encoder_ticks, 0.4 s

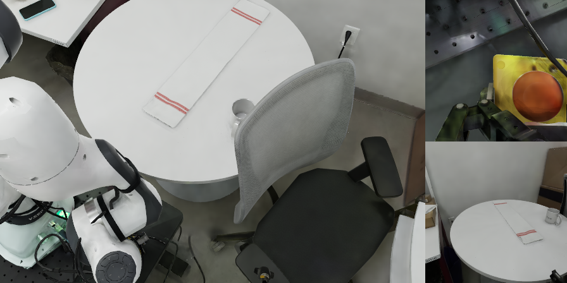R joints -42 10 -41 -166 35 151 -5, 18 -238 119, 13 32 -94, 92 -39 0, 76. Camera -7 -526 1098, 38 23 -90, 51 -86 0
1568,2164,1582,159,2451,3769,1989,76

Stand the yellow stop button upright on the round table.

1592,2090,1517,145,2317,3750,2089,35
